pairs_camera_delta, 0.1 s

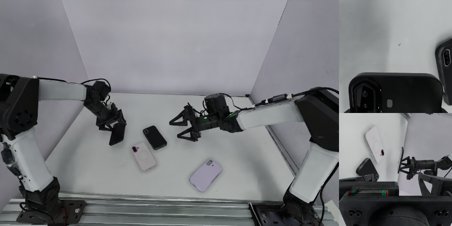R 31 70 674, -93 25 28, -37 -62 -69, 98. L -251 64 787, 36 59 72, 91 -40 -12, 71. Camera 652, 2 -76 -65

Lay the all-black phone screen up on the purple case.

R: position x=+15 y=-21 z=-20 rotation rx=-2.6 ry=-9.2 rz=+7.7 grip=+1 | L: position x=+45 y=-25 z=-26 rotation rx=+3.0 ry=+9.1 rz=-9.5 grip=-21
